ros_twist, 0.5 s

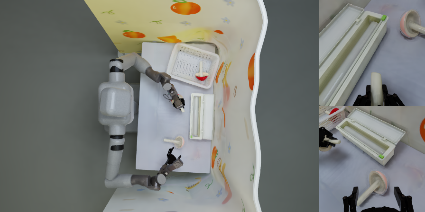R 370 -333 229, 47 56 -68, 63 -75 -19, 70. L 420 -22 107, 41 -64 -65, -88 -46 -10, 21. Camera 280 -67 1999, -1 3 -100, 100 -1 -1

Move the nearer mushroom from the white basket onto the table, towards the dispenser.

right_twist: {linear: {x: 0.000, y: 0.000, z: 0.000}, angular: {x: 0.00, y: 0.00, z: 0.00}}
right_gripper: {position: 0.070}
left_twist: {linear: {x: -0.024, y: -0.114, z: -0.057}, angular: {x: 0.06, y: -0.01, z: -0.22}}
left_gripper: {position: 0.000}
